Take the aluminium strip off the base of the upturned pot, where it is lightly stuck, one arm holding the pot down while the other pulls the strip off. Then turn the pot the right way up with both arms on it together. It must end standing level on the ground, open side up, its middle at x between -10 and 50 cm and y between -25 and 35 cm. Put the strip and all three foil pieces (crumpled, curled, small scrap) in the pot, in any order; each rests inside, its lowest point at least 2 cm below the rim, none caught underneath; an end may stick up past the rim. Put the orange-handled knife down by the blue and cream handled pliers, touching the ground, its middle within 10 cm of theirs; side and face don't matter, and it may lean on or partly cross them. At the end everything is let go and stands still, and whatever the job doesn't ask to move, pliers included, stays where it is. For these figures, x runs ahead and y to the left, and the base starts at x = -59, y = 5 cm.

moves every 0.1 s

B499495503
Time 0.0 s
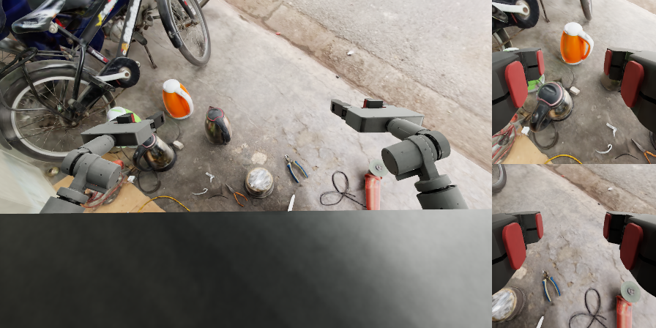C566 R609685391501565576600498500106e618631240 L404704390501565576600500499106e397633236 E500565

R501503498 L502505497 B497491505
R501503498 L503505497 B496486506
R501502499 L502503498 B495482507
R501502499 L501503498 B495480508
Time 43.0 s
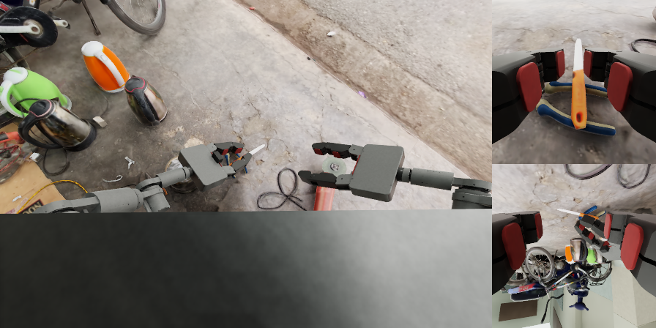C566 R559700343429557540450499413106e663586257 L497732369569551551557505418038e401621274 E500565

R485499501 L501499498500501500509
R486500501 L501499497500501500517
R490500501500499500500 L502498498
R489500501 L501497498500500500512
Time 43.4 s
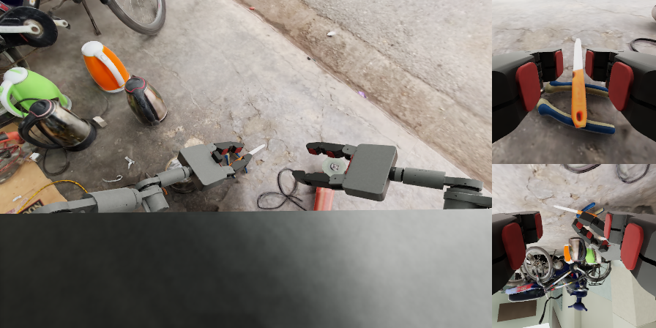C566 R554700343429557540451499413106e662588258 L497731369570551551556506417049e399621274 E500565

R487501502 L501496498
R485501502 L501497497
R485500502 L501496497499500499516
R485500501 L502495497
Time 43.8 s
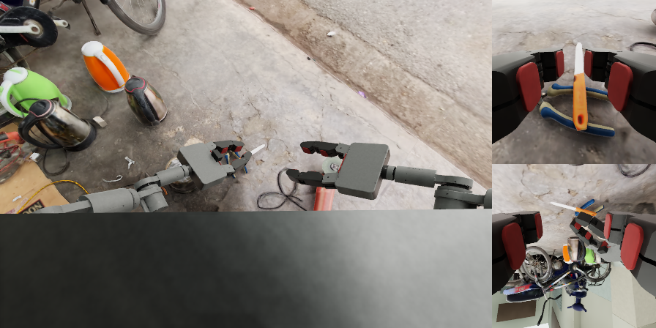C566 R548700344429557540451500413106e660590259 L497729370570550551557505418039e396622272 E500565

R489500501 L502497496500500500506
R490501501500499500500 L500493495500500500540
R489501501 L499489494499501500540
R487501501 L498488493499501500540
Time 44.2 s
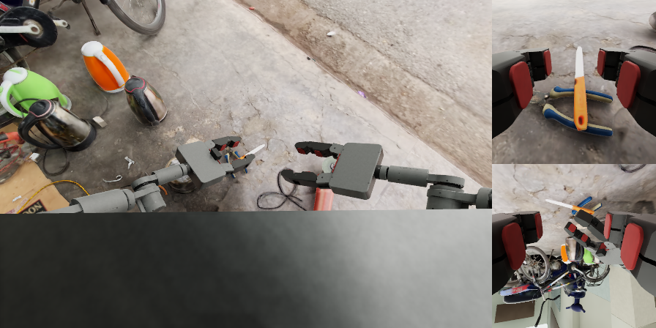C566 R543700344428558539452499412106e658592261 L496725370569551551557506418094e391623269 E500565

R486502501 L499488492499500500524
R486501502 L499488491499500500508
R487501501 L499489491
R487501501 L498490489
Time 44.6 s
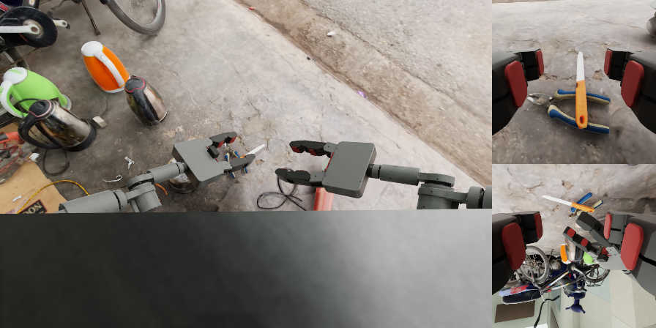C566 R538701345428557539452500412106e656594262 L494720369569551552557506418106e384624265 E500565

R487501501500499500500 L497490488500501499500
R487501501e494504508 L496490487
R487502502 L497490486500501498500
R486502502 L497490486
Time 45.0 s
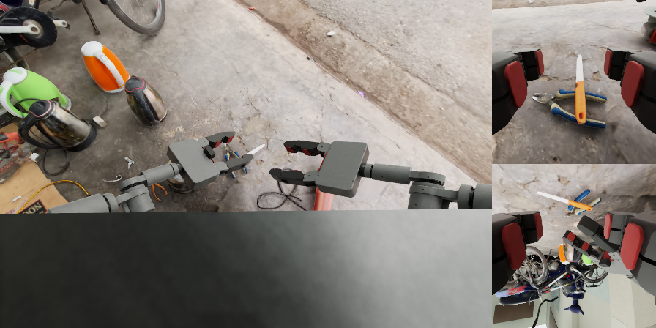C566 R533701346428558539452499412106e653596264 L492715367570549552557507418106e378624262 E500565

R488501501 L498491487
R488501501 L497493486500501498500
R487502501 L496494484500501497500
R486502501500499500500 L495494482500501497500
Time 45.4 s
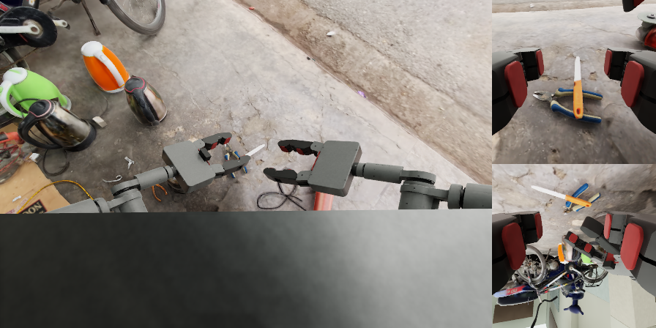C566 R528701346428557539453499412106e650599264 L489712364571547552556506418106e374624259 E500565

R486502501 L494494483500501497500
R486503501 L495494483501501497500
R488502501 L497495484501501497500e493501487
R488502501 L497496484500502497500
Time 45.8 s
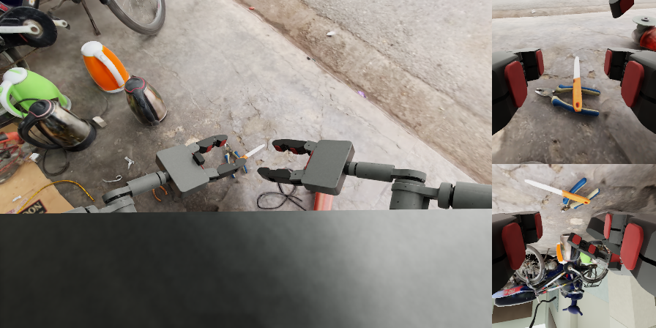C566 R522702347427557538453499412106e647602266 L485710360573543553556507417106e370624253 E500565

R488502501 L496496484500502497500
R487502501500499500500 L495497483501501497500e494501485
R486503501e491503508 L495497482501501496500e496502483
R486503501 L494497482501501496500
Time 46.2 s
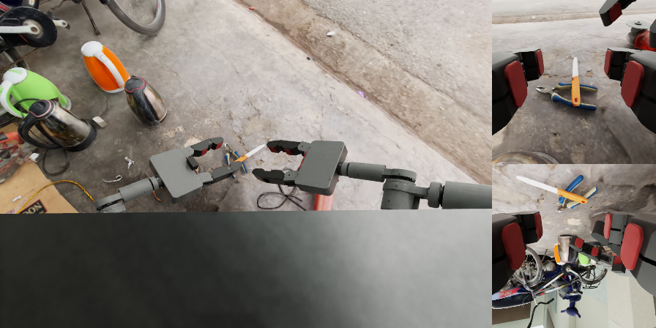C566 R517703347427557537454500411106e643604267 L481709356575538553555507417106e368624249 E500565

R487502501 L495496484501501497500
R488502501 L495497485500501497500
R488503501 L494497485500501497500
R487503502500499500500e491503507 L494496485501501497500
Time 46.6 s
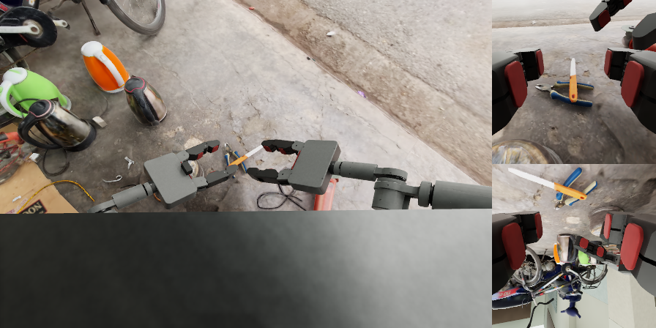C566 R512704348427557537454499411106e639606268 L477707352577535553555506417106e366624246 E500565

R487502502e491502508 L495497485501501497500
R488501501 L496497486501501497500
R489502501 L497497487501501497500
R491502501 L498497489
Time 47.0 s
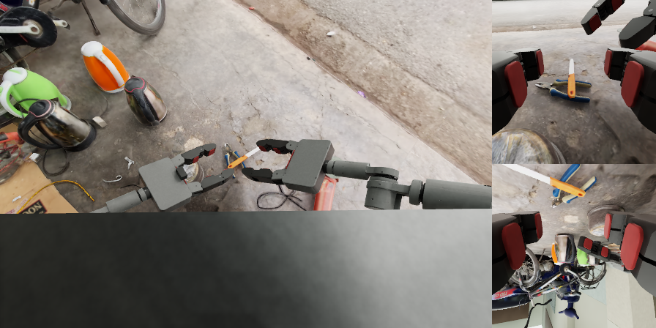C566 R507705349427557537455500411106e636608270 L474707348578531554555507416106e365624244 E500565

R493502500 L498497490500500497500
R493501501 L498497490
R493501500 L499497490500501498500
R494501500 L500497491
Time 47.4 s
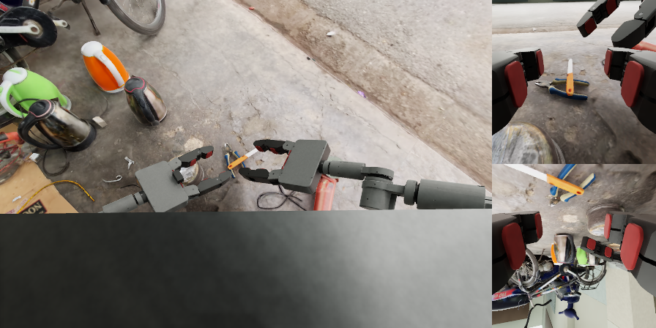C566 R504705349427557537455499411106e634609270 L472707345579529554554506416106e364624243 E500565

R495502501e496499506 L500497492500501498500
R495501501e496499506 L500497492
R495501500 L500497493501500498500
R495500500 L501498494
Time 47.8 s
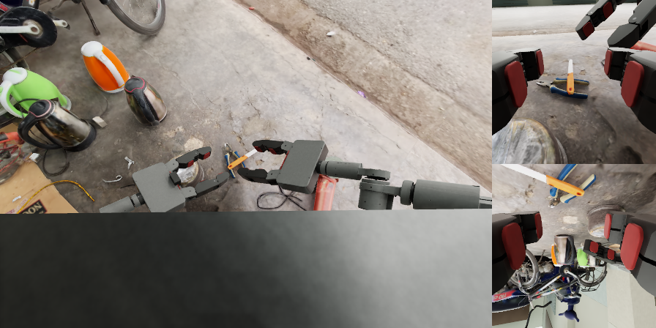C566 R503707349427558537455500411106e632610271 L470707344580527554554507416106e364623242 E500565

R496501500500499500500 L501498494
R497501501 L501497494
R497501501 L501497494500501498500
R496500500 L501498493
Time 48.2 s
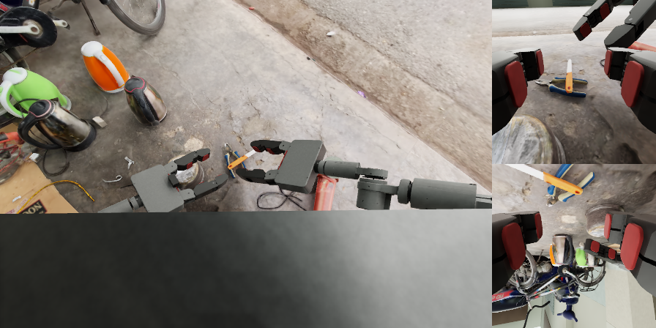C566 R501707349427558536456500410106e631610272 L468707342580527554554506416106e364623242 E500565

R497500500 L501498494
R497501501 L501498494
R497501501 L502497495
R497501500 L501497495500500498500
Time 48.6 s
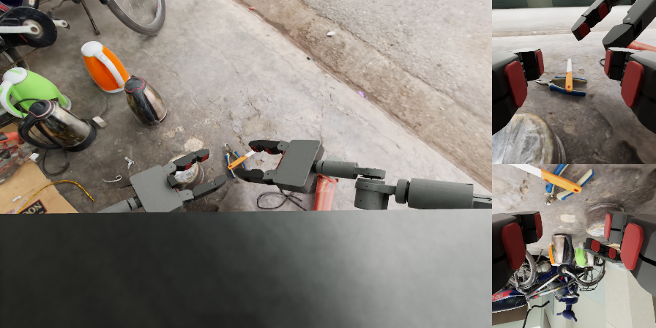C566 R500707349427558536456500410106e630610272 L468706342580526554554506416106e364623242 E500565

R497501500 L501498494
R496501500 L501498495
R497500500 L502498495
L503498496
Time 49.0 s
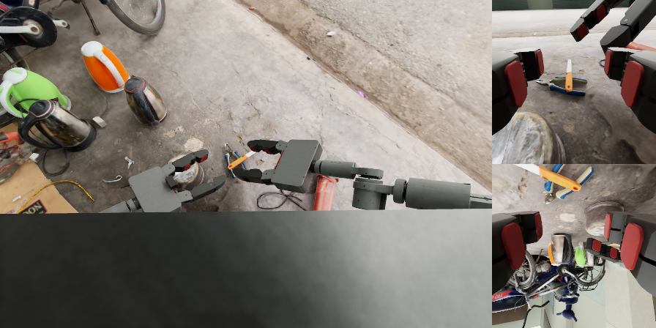C566 R499707349427558536456500410106e629611272 L467706341580525554554506416106e364623242 E500565

L503498496
L503498497
L504498497
L502499498
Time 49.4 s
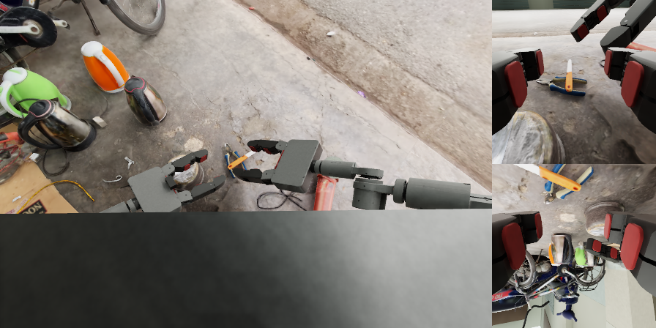C566 R499707349427558536456500410106e629611272 L467706341580525554555506416106e364623241 E500565

hold
hold
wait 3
R503500499 L505502504500500501500
R506499498 L509504507499500502500
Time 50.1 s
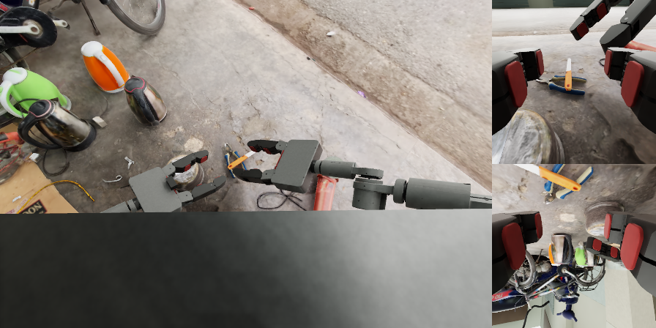C566 R499706349426557536456499410106e630610272 L468708341580526554555506416106e364623241 E500565

R507499497 L510505509498500503500
R508499497 L510505509498500503500
R508499497 L510505509498500503500
R507499497 L510506509497499503500
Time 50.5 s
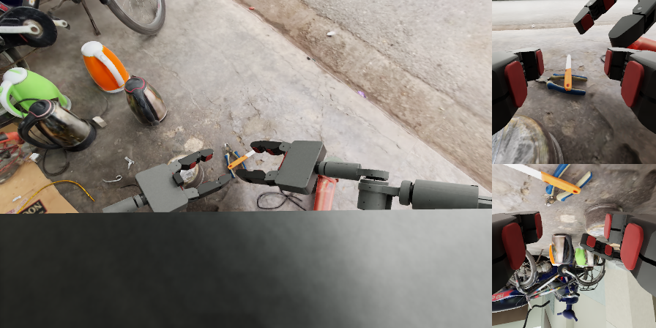C566 R502706348427558536455499410106e632610271 L472710344579532553554506416106e364624243 E500565

R507500497 L510505509497499503500
R507500497 L510505509498500503500
R507499497 L510505509498500503500
R507499497 L510505509498499503500
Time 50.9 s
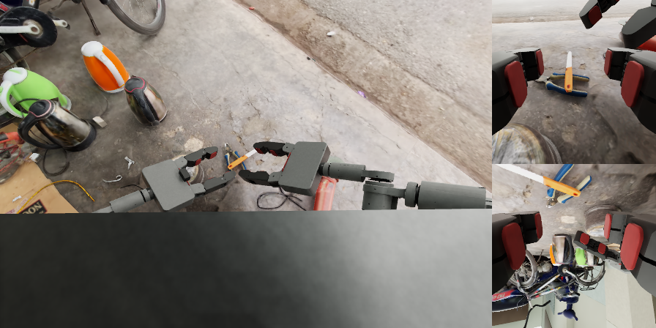C566 R505706346427558536455499411106e635609269 L476712348577537553555505417106e366624245 E500565

R507499496 L510505509498499503500
R507499496 L511505509498500503500
R507499497 L511505509498500504500
R507500497 L510504509498500503500
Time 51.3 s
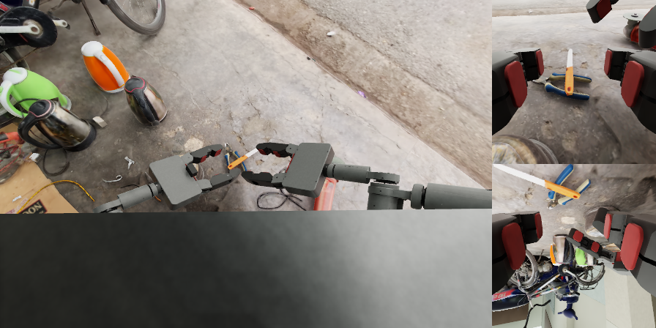C566 R507705345427558536455499411106e637608268 L480714351575542552555505417106e368624248 E500565

R507499497 L509505509498499503500
R507499496 L510505509498499503500
R507499497 L510506509497500503500
R507499497 L510506509497500503500
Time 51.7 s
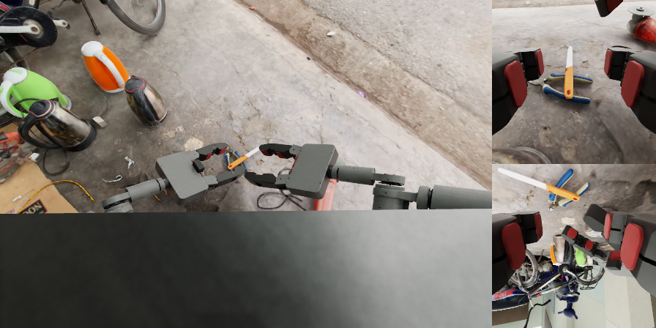C566 R510705344427558536455499411106e640607266 L484716355572547551555505417106e370625252 E500565

R508499497 L510506510498499503500
R508499497 L510506509498499503500
R507499497 L510505508498500503500
R506499497 L509507508499500503480
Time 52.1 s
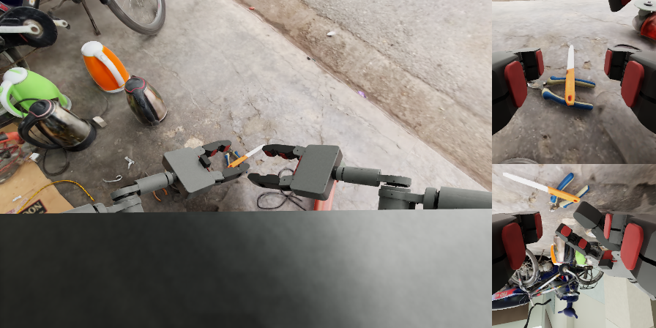C566 R513704342427558536455499411106e642606265 L489718358570551550556505417090e374625257 E500565

R507499496 L508508508499500502480
R507499496 L509509507498500502514
R507499497 L509509508
R507499497 L509508508499499502500
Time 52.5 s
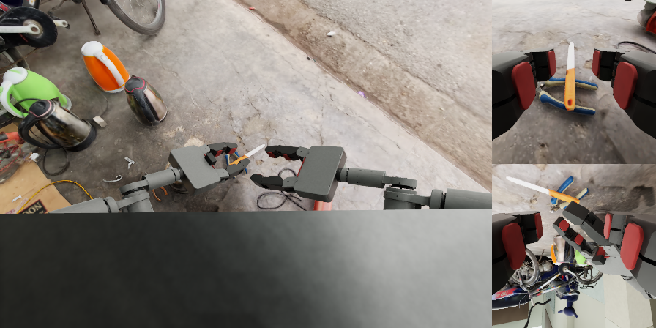C566 R516703341427558536455499411106e645605263 L492722361568555549556504417082e379624261 E500565

R507499497 L508508507499499502517
R506500497 L508508506
R504500498 L506505505499500501505
R504499498 L504505503499500500470
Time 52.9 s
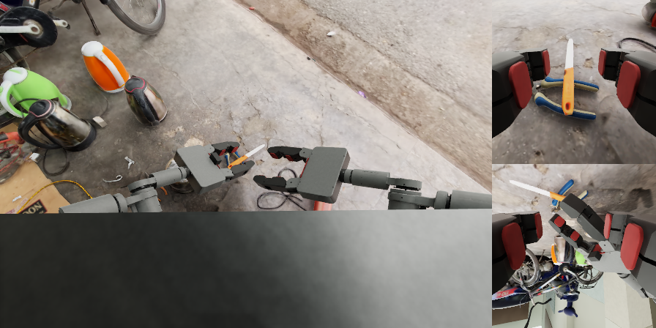C566 R518703340427558536455499411106e646604262 L495725363567556548556505417056e384625264 E500565

R504499498 L504506504500500500460
R505500498 L504507503500500500521
R504500498 L504506503500500500495
R504500499 L504505504500500500519
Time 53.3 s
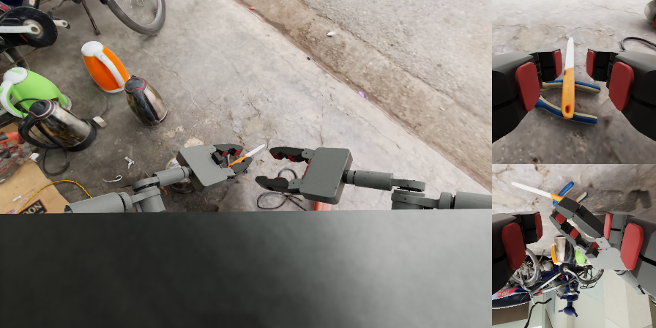C566 R520703339427558536455499411106e648603261 L497728364567557548556504417050e388624266 E500565

R503499499 L504504503
R502499499 L503504502
R502500499 L503504502500500500519
R502500499 L503503502
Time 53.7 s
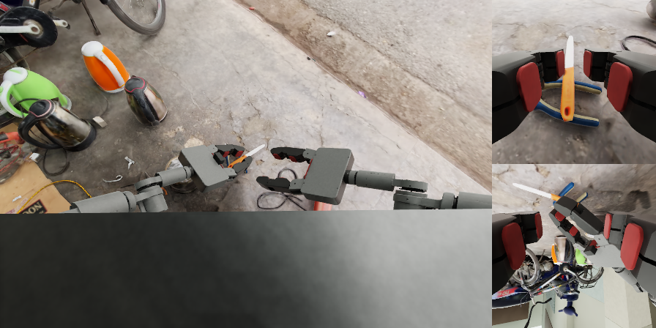C566 R521702339427558536455499411106e648603261 L498730364567557548556504417039e391624267 E500565

R502500499 L503503502500500500509
R502500499 L502503502500500500513
R502500499 L502503502
R502500499 L502503502501500499512
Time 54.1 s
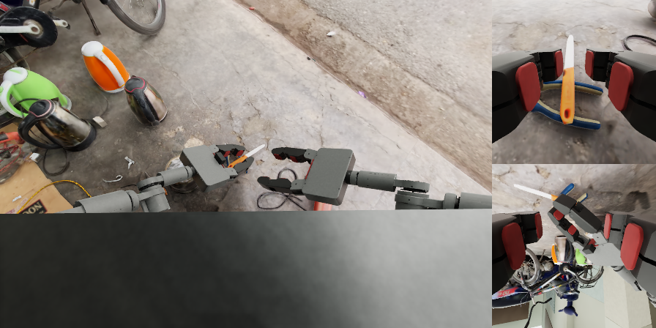C566 R522702338427558536455499411106e649602261 L499731365567557548556504417049e393624268 E500565

R502500499 L502502501
R502500499 L502502501
R501500499 L502503502500500500515
R501500499 L502503502
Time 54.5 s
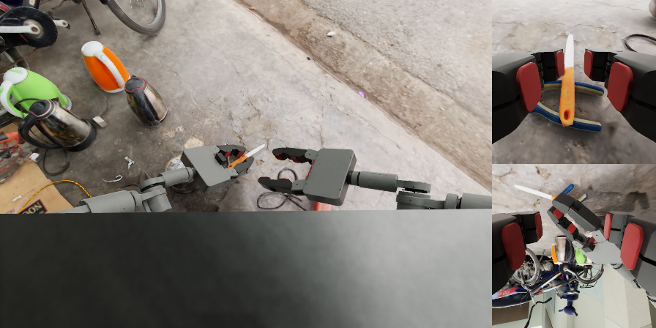C566 R522702338427558536455499411106e650602260 L499732365567556548556504417041e396623269 E500565

R502500499 L502502502500500500506
R502500499 L502502501500500500512
R501500499 L502502502
L501501501500500500517
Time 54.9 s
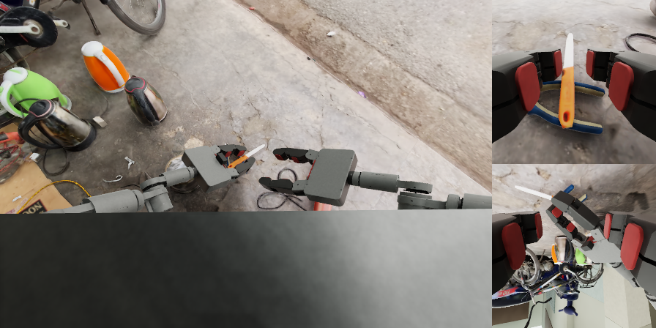C566 R523702338427558536455499411106e650602260 L500733366567556548556504417050e398623270 E500565

hold
hold
L500501500500500500517
hold
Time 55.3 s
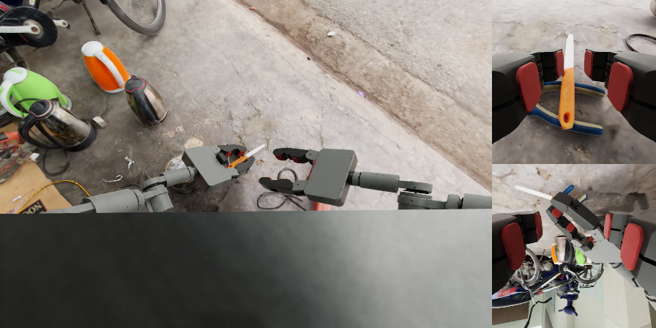C566 R523702338427558536455499411106e650602260 L500733366567556548556504417040e398623270 E500565

L500500500500500500505
L500500500500500500515
hold
L500501500500500500511
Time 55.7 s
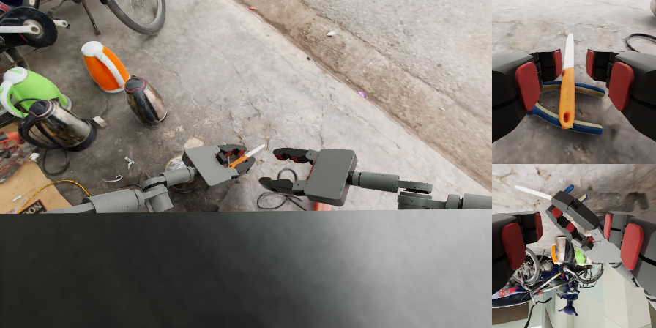C566 R523702338427558536455499411106e650602260 L500733366567556548556504417050e398623270 E500565

hold
hold
L500500500500500500521
hold
